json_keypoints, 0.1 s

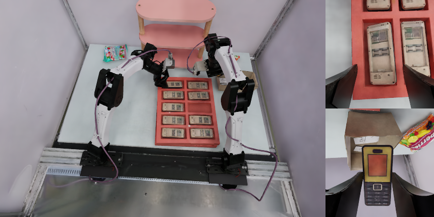R 489 -285 158, 24 -30 -92, 95 25 17, 48. L 440 8 92, -1 -82 -57, -100 -1 4, 76. Camera -199 10 946, 47 1 -88, 6 -100 2
{"right": {"points": [459.6, -249.8, 268.5, 456.1, -293.7, 151.7, 521.3, -276.9, 163.5]}, "left": {"points": [442.1, 106.0, 160.4, 392.6, 7.4, 93.3, 488.3, 8.2, 89.7]}}

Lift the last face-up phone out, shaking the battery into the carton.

{"right": {"points": [461.0, -248.4, 278.7, 483.5, -294.2, 169.4, 506.9, -287.6, 174.3]}, "left": {"points": [443.1, 105.3, 161.8, 394.1, 6.5, 94.5, 490.3, 7.5, 91.7]}}
